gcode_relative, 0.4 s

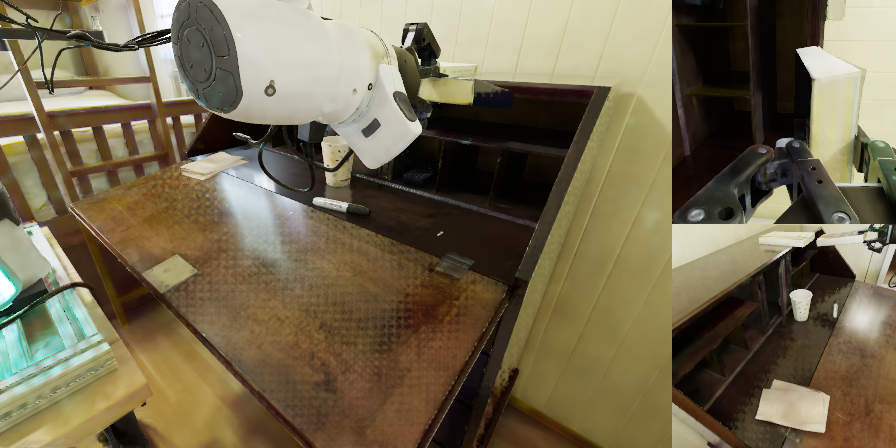R 517 -431 248, 99 2 -15, 15 0 99, 30. Camera 60 -665 299, 65 60 -47, 68 -73 0

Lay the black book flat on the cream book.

G91 G1 X11.9 Y32.2 Z51.5 A0.0 B-3.7 C0.1 S0.0
